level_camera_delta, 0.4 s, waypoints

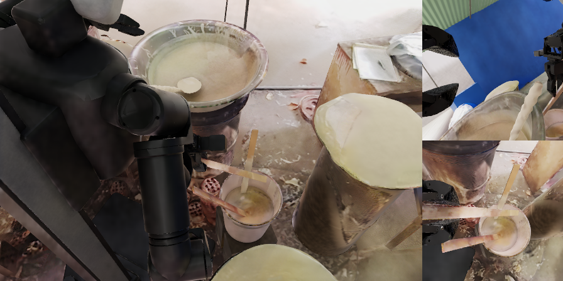R -18 925 620, 30 90 31, -4 34 -94, 25. L -230 609 927, 95 10 -30, 9 83 55, 50. Camera 1741, 0 79 61, 100 0 0

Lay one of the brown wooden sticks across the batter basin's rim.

R551408546508464460475 L500500500500500500501
